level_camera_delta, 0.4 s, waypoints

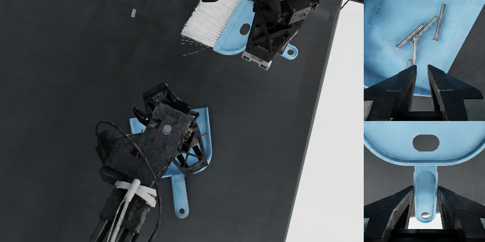R 154 600 228, 8 100 -5, 50 0 87, 24. L -12 649 68, 2 100 5, -47 -3 88, 11. Camera 693, -1 99 14, 100 1 0

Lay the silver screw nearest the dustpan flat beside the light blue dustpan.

R500500500500500500476 L500520489495501502499
